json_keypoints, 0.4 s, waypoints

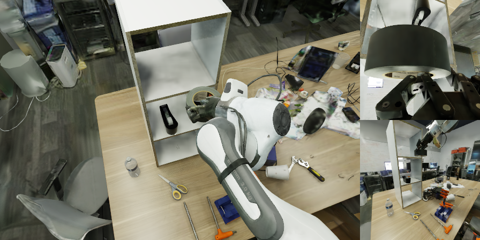R 648 52 659, 71 33 -63, -41 91 2, 34. Camera 201 223 1264, 55 -15 -82, -28 -96 -1
{"arm": {"points": [563.3, 12.8, 733.8, 659.4, 27.2, 658.3, 637.3, 76.9, 659.2]}}

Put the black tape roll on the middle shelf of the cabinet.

{"arm": {"points": [552.4, -2.8, 575.0, 641.4, 29.9, 500.7, 632.7, 47.9, 500.9]}}
